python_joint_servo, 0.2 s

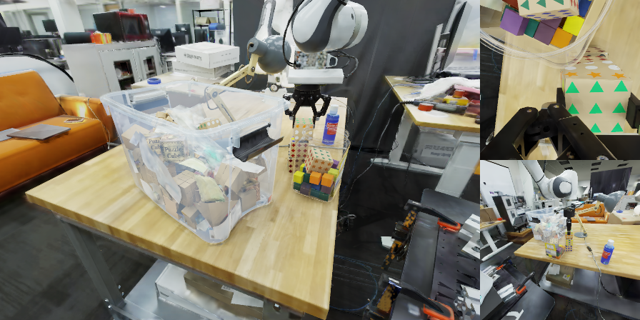R joints -10 18 -7 -123 4 140 40, 536 -164 163, -3 1 -100, 87 49 -2, 56. Camera 241 499 433, 56 -66 -49, -77 -64 -2
arm.servo_j([-0.178, 0.318, -0.117, -2.151, 0.064, 2.439, 0.695])
arm.gripper.move(0.056)

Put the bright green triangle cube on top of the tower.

arm.servo_j([-0.184, 0.344, -0.111, -2.162, 0.074, 2.497, 0.678])
arm.gripper.move(0.016)
